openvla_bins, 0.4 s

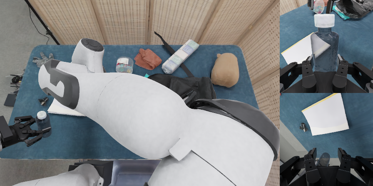R -314 19 684, -52 51 68, 80 58 17, 50. L -430 142 677, 57 -19 80, 64 71 -29, 49. Camera 841, -1 -37 -93

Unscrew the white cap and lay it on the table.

113 127 80 100 168 156 150 128 128 128 128 128 128 29
